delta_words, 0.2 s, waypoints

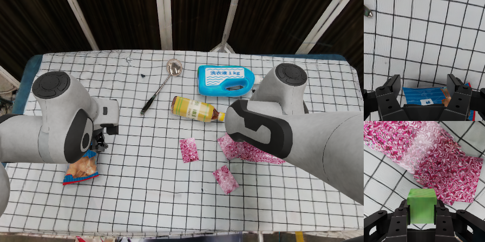R 236 768 272, -2 100 -1, -85 -2 -52, 26. L -241 717 218, 0 100 0, 9 0 -100, 62. Camera 841, 1 94 35, 100 -1 0

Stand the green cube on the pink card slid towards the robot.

R left 19 up 8 near 52 tipaway 1 tipright 1 close 25 L right 21 away 30 ccw 8 open 1
